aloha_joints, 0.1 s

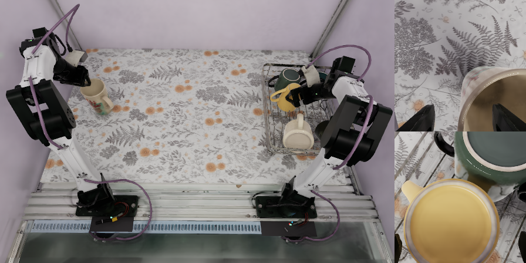R joints -22 100 72 -36 -27 -42, 409 -392 117, 54 27 -80, 44 -90 0, 93. L joints 22 114 104 -62 13 31, 429 440 146, 35 -9 -93, -19 -98 3, 45. Camera -186 7 846, 50 -1 -87, 1 -100 1
[0.384, 1.986, 1.808, -1.084, 0.220, 0.540, 0.49, -0.379, 1.743, 1.265, -0.623, -0.470, -0.732, 1.00]

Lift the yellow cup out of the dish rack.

[0.377, 1.887, 1.789, -1.081, 0.323, 0.430, 0.67, -0.351, 1.804, 1.224, -0.617, -0.450, -0.697, 1.00]
